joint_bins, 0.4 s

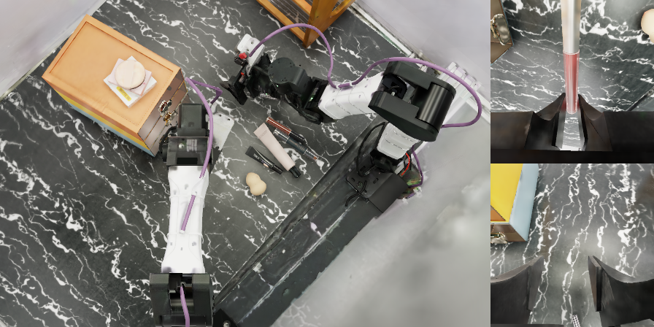R joints 19 90 28 44 5 2, 393 -188 87, 93 22 -30, 23 -97 -1, 62. L joints -45 112 98 -68 1 25, 273 48 116, 9 -10 -99, -94 -34 -5, 14. Camera 46 119 1264, 14 -15 -98, -71 -70 0

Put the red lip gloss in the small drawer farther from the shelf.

128 128 128 128 128 128 178 131 106 105 123 134 190 0
